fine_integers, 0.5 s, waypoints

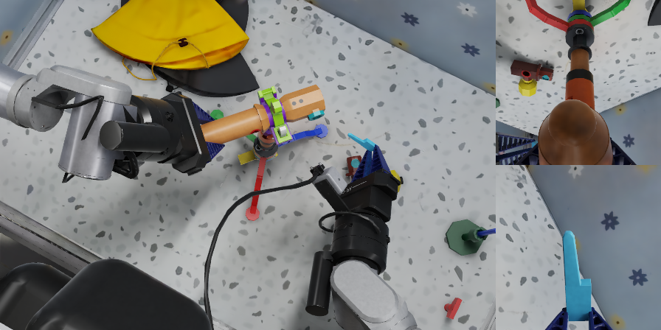R 499 -181 211, 86 31 -41, 51 -43 75, 15. L 374 62 309, 34 -31 -89, 67 74 0, 40. Camera 191 -101 1317, 16 9 -98, 48 -87 0
49935,-18088,21141,19063,14424,14807,1535,37350,6151,30876,9660,25042,-2334,3992

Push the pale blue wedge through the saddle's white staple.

51428,-15064,28609,13714,15743,17569,0,37371,6161,30880,9668,25044,-2333,0
